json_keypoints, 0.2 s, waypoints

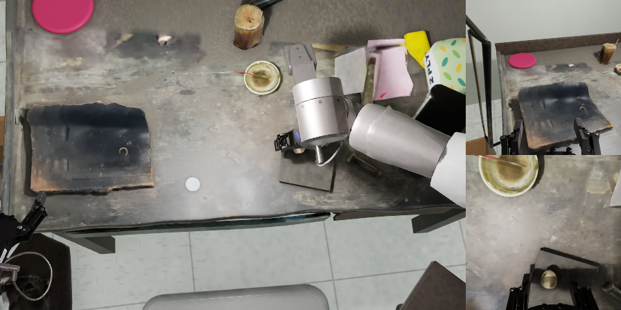R 445 -133 38, 11 1 -99, 4 -100 0, 52. L 359 333 152, 92 -26 -28, -26 -97 5, 70. Camera 162 6 1023, 27 -2 -96, -6 -100 0
{"right": {"points": [432.7, -133.6, 157.8, 443.8, -97.0, 38.5, 446.9, -168.5, 38.3]}, "left": {"points": [248.6, 364.3, 186.3, 347.8, 289.5, 154.7, 371.0, 376.6, 150.3]}}

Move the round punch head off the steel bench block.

{"right": {"points": [433.1, -133.7, 150.5, 444.5, -99.5, 31.1, 447.3, -167.0, 31.2]}}
